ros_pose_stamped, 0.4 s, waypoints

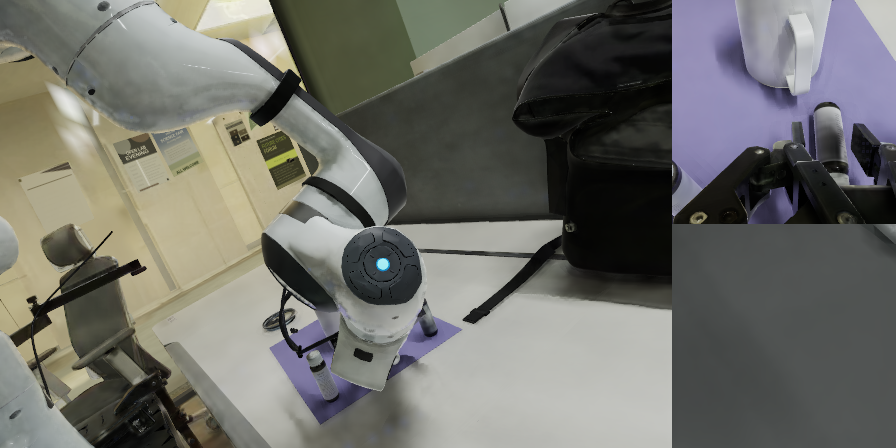R 472 -149 40, 31 74 -60, 92 -39 -1, 42. Camera 174 -697 364, 48 85 -20, 76 -52 -38
pose: {position: {x: 0.4716, y: -0.1494, z: 0.0402}, orientation: {x: -0.745, y: -0.492, z: -0.374, w: 0.250}}
gripper: {position: 0.0416}

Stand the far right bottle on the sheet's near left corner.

pose: {position: {x: 0.4776, y: -0.1498, z: 0.0211}, orientation: {x: -0.742, y: -0.486, z: -0.386, w: 0.254}}
gripper: {position: 0.0419}
